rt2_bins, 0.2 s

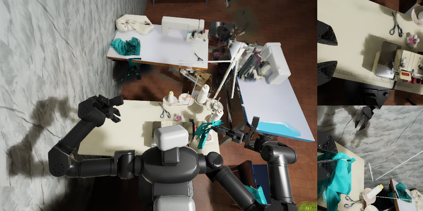R 204 -268 500, 50 81 -32, 47 -56 -68, 9. L 307 313 432, 4 -30 -95, -99 -17 1, 29. Camera -128 49 1408, 47 0 -88, -2 -100 -1

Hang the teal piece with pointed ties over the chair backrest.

0 120 93 125 108 140 103 255 128 129 128 129 128 128 171
